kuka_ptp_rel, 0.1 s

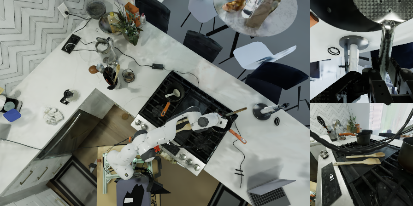R joints -49 38 -29 -68 19 149 -1, 315 -840 272, 16 -72 -68, 97 24 -2, 15. Camera 155 -284 1491, 24 -2 -97, -7 -100 0

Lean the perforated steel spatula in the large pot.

PTP_REL {A1 -0.52, A2 1.16, A3 -0.36, A4 1.34, A5 0.00, A6 0.16, A7 0.88}
GRIP(0.2)
